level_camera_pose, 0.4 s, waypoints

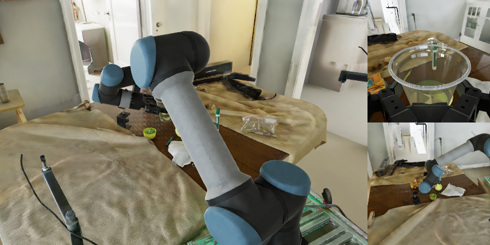R -78 511 1040, 93 30 19, 20 -1 -98, 79. Camera 652, 0 49 87, 100 0 0
R481628510593530519520499402079

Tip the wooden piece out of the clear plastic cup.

R496621526595530504508487401080
